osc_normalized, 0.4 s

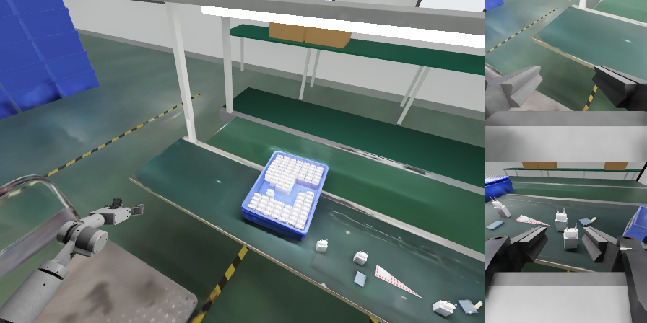R 229 -671 98, 85 -29 -44, -32 -95 0, 55. L 689 473 161, 74 -1 -67, -1 -100 0, 74. Base. Camera 105 -1 956, 74 1 -68, 1 -100 0

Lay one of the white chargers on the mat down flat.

[-0.001, -0.025, -0.026, 0.000, 0.000, 0.000, -0.56, 0.000, 0.000, 0.000, 0.000, 0.000, 0.000, -1.00, 0.000, 0.000, 0.000]
